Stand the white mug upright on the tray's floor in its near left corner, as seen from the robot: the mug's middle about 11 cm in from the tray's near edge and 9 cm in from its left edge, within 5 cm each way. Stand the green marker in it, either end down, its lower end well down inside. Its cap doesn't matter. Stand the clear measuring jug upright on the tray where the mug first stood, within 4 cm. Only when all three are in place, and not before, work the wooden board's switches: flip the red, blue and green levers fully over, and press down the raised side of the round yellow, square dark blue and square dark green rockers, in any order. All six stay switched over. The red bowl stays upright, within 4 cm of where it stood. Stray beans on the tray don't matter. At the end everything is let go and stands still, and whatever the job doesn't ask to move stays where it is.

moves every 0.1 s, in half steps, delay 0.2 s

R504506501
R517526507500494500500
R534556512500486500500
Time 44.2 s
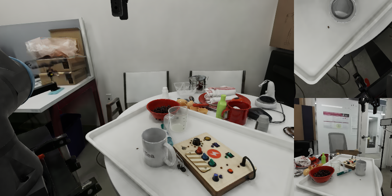C523 R484493358496600498500498400085

R551596518502476501500
R562636523503466499500
R568672525503458499500
R564700523503452499500
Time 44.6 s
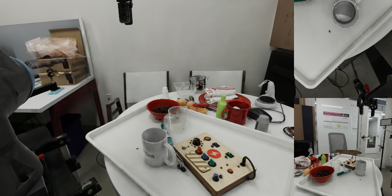C523 R489500360497600498507499400085

R554722522503446499500
R536732517503442499500
R515734510503440499500
R495726502501440498500
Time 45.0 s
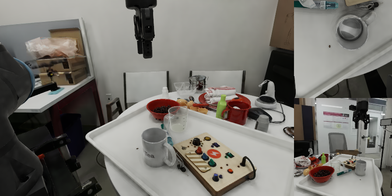C523 R497523363498600499527500404085

R475710497501444498500
R462686491501448498500
R455658488500454500500
R453626488500462500500
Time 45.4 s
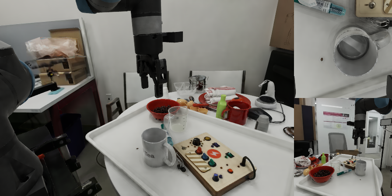C523 R498549363500600500549500413085

R459592490500472500500
R469560492499482502500
R476536495499488502500
R484520496499494502500
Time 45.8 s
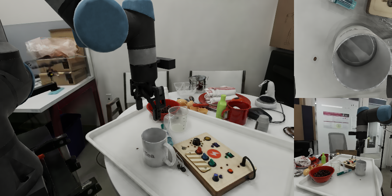C523 R494563362501600500561500421085

R488512497
R490508498
R492506499
R492504499
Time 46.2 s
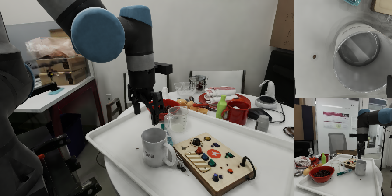C523 R493565362501600500563500422085

R494504500
R496502499
hold
hold
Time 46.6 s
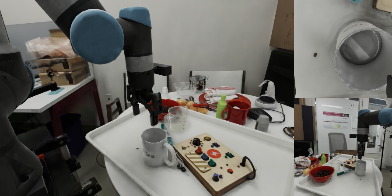C523 R492566362500600500563500423085

hold
hold
R503510503500500500460
R504522506500500500460
R503534508500500500460
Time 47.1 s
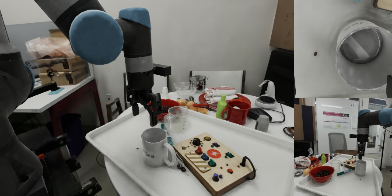C523 R492566362500600500563500423085

R504540510
R503546510500500500474
R502548512500500500489
R502548512
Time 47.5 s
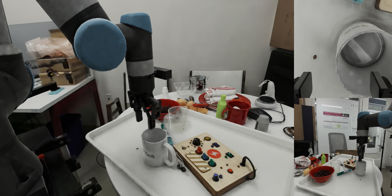C523 R492570362500600500563500423045

R502546512
R501540509
R501534507
R501528507
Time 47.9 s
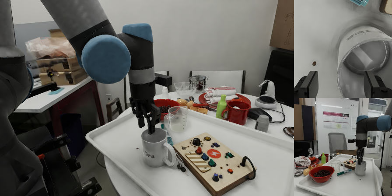C523 R492576364500600500563500423044

R500524504
R501520503
R501512503500500500489
R499506502500500500489
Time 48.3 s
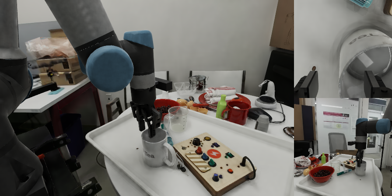C523 R493579364500600500563500423044

R499500502500500500460
R499496502500500500460
R500494500500500500466
R500494500500500500467
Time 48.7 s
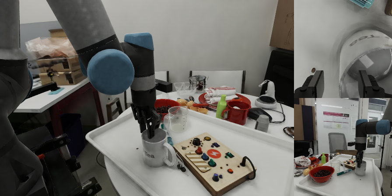C523 R493580364500600500563500423033

R502490501501500498482
R502486501501500498495
R502464501501500498495
R502442501500500500495
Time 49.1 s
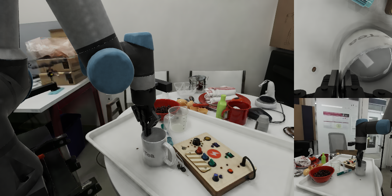C523 R492579364500600500563500423005

R502446501
R504456501
R504470501
R506482502
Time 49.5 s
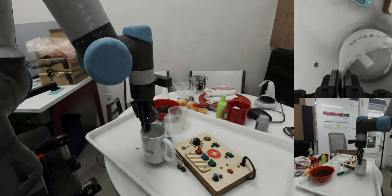C523 R492574364499600499563500423005

R506490502
R504496501
hold
R502504501
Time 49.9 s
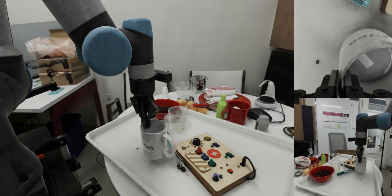C523 R492571364499600499563500423005

R500506500
R500506500
R500506500
R498504499
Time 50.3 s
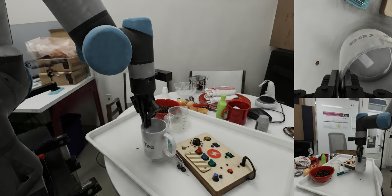C523 R493571365500600500563500423005

R498502499
hold
hold
hold
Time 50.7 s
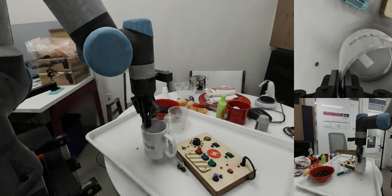C523 R493572365500600500564500423005

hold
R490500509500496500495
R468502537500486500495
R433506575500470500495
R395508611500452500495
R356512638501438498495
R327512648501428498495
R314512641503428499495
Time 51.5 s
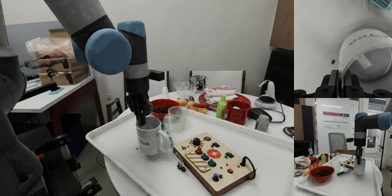C523 R484572374499600499573500432005

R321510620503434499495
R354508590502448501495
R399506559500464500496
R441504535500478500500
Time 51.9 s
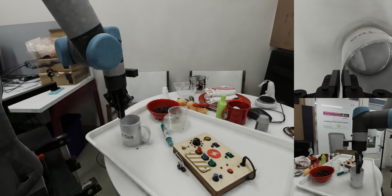C523 R462574390500600500590500456001

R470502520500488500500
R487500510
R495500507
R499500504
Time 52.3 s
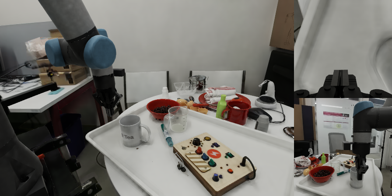C523 R455574394500600500593500464001

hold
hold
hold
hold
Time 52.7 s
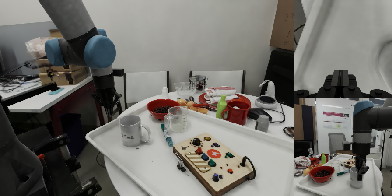C523 R455574394500600500594500465001

R500484500
R500470500
R500460500500502500539
R502454501501502498539
R502464501501502498539
R502474501501500498539
R500484500500500500524
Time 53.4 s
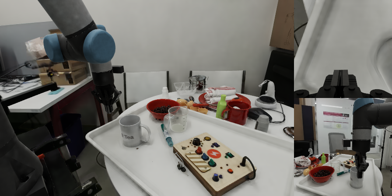C523 R455570394500600499594500465016

R500490500500500500509
R500494500
R500496500
hold
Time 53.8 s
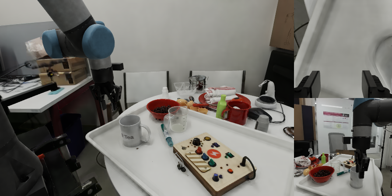C523 R455569394500600499594500465040

R517496485
R552494450
R584492413
R590494400
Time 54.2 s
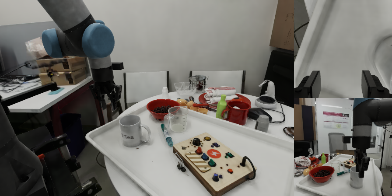C523 R456568393500600500594500465040

R569498418
R543500442
R522502466
R510502480
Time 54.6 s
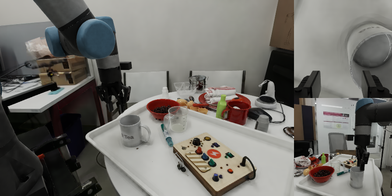C523 R466567384500600500594500465040

R503504488
R499504491
R499504493
R499502497
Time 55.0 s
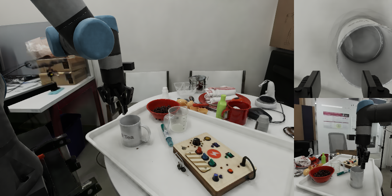C523 R467567382500600500594500465040

R498502499
hold
hold
R500512506
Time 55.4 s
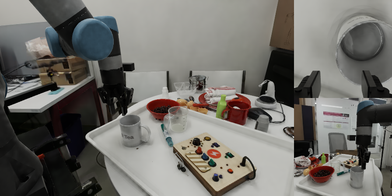C523 R467567381500600500594500465040

R500522511
R501534513
R500540515
R501544518
R501544520
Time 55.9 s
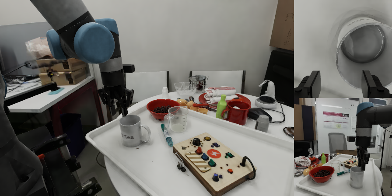C523 R467570382500600500593500464040

R501544520
R501542520
R501538518
R502528516
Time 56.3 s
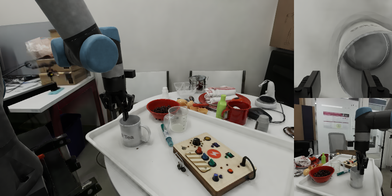C523 R467575383500600499593500464040

R502520512
R503516510
R501514507
R501510507500500500493
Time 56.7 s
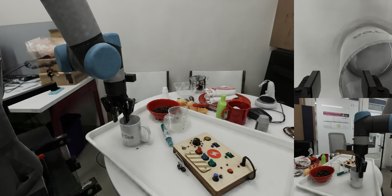C523 R467579385500600499593500464040

R502504505500500500493
R502500505500500500460
R502496505501498498460
R502494505501498498467
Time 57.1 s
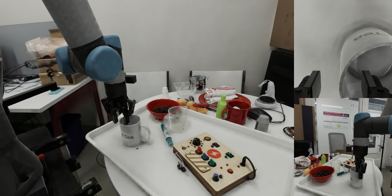C523 R467580385500600499593500464033

R502492505501498498468
R500490504502498501482
R500486504502500501495
R500464504502500501495
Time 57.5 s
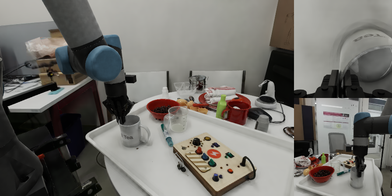C523 R467579385500600499593500464005

R501442503500500500495
R503446503
R503456503
R505472504
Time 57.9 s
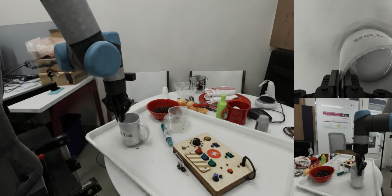C523 R467575385499600500593500464005

R505482504
R504490506
R504492506
R502494505
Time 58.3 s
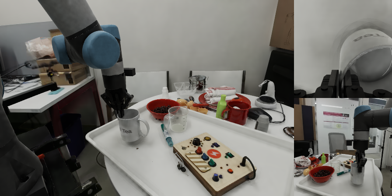C523 R467572385499600499593500464005

R503496503
hold
hold
hold
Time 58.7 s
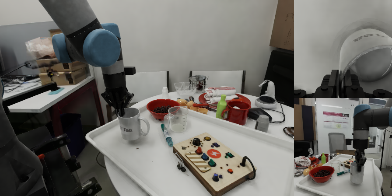C523 R467571385500600500593500464005

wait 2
R490504503500490500495
R473508509500468500495
R448514516500440500495
R425518520500416500495
R415522520500406500495
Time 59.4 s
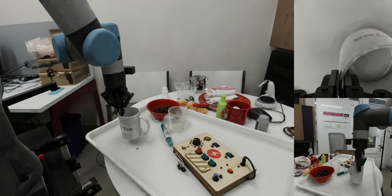C523 R466572386500600500596500471005

R423520514499416502495
R442516509499438502495
R462512502499462502495
R477508499499480502495
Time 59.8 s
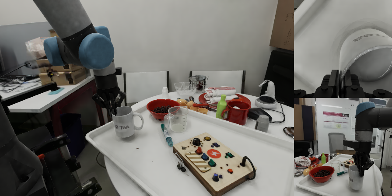C523 R457573389501600500600499507005

R486506497499490502495
R491504496
R493504497
R495504496
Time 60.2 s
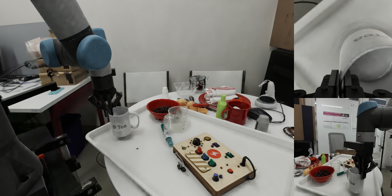C523 R455574389500600500599500516005

R497504497
hold
hold
hold
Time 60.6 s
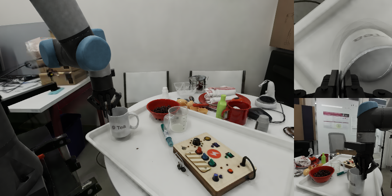C523 R454574389500600500599500517005

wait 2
R502510501
R502522501
R502524501
R502524501
R500520500
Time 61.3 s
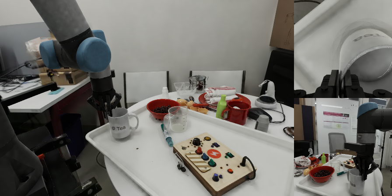C523 R454576389500600500599500516005

R500514500
R500512500
R500508500
R500506500
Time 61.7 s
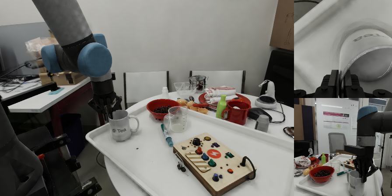C523 R454578389500600500599500516005

R500504500500500500529
R500504500500500500529
R500502500500500500529
R500502500500500500529
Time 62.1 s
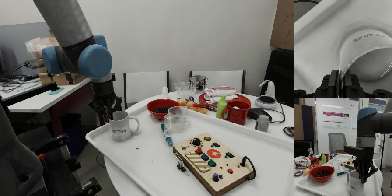C523 R454579389500600500599500516005

R501500498500500500516
R499500497
hold
hold
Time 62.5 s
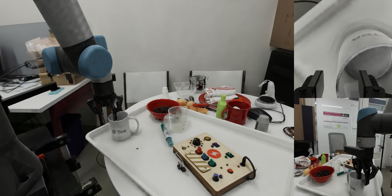C523 R455579389500600500599500516034

hold
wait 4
R501478503
R501456503
R501436503500500500512
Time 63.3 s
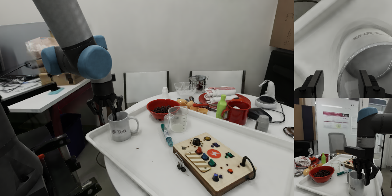C523 R454579389500600500599500516034

R501422503500500500512
R501436503500500500512
R501454503501500498512
R501474503
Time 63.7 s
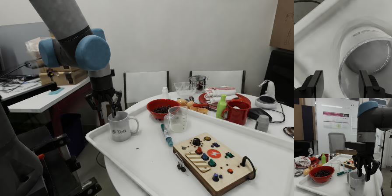C523 R454572389500600500599501516045

R501486503
R501494503
R501496503
hold
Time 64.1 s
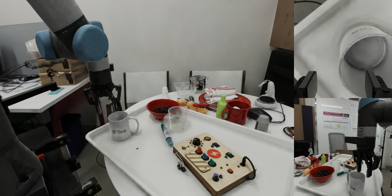C523 R454569389500600500599500516046

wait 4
R514502501
R555502507503500503500
R615504507507502505500
R684508503510502506500
R742512487515504506500
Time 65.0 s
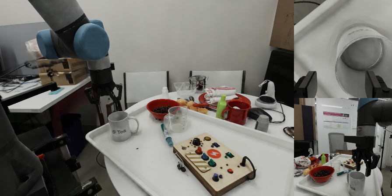C523 R458568390500600501599500516046

R705510483513502505500
R727512461516504504500
R730514441516502502500
R725516427515504500500
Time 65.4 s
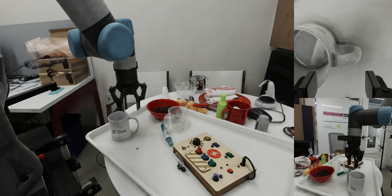C523 R483569389498600506599501515046

R691514428513502499500
R633512443509502499500
R582508462506502500500
R543506478
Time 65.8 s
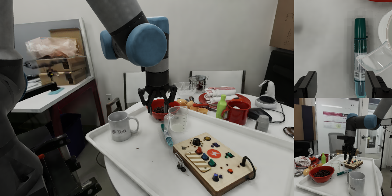C523 R508570382498599512599500515046

R520504488
R509504493
R504504495
R501504496
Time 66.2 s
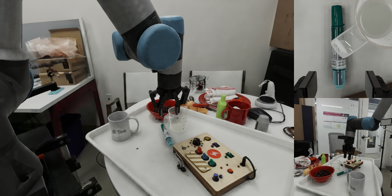C523 R513571380498599514599500514046

R501504498
hold
hold
hold
